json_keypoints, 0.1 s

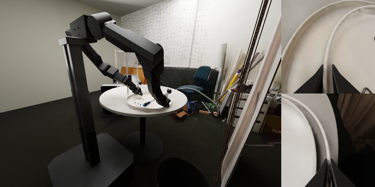R 353 -489 41, 68 -19 -70, -27 -96 -1, 6. L 458 -111 28, 64 -32 -70, -24 -95 22, 15. Camera -384 -854 409, 71 63 -31, 67 -75 0
{"right": {"points": [271.0, -466.4, 125.4, 356.7, -476.0, 40.9, 349.6, -501.3, 40.7]}, "left": {"points": [381.8, -72.2, 111.6, 454.2, -127.2, 31.4, 462.5, -94.2, 23.8]}}

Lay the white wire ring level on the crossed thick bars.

{"right": {"points": [269.9, -466.4, 124.8, 354.5, -479.2, 40.1, 349.1, -498.5, 40.0]}, "left": {"points": [380.8, -72.6, 110.5, 454.7, -120.0, 28.0, 459.5, -101.0, 23.8]}}
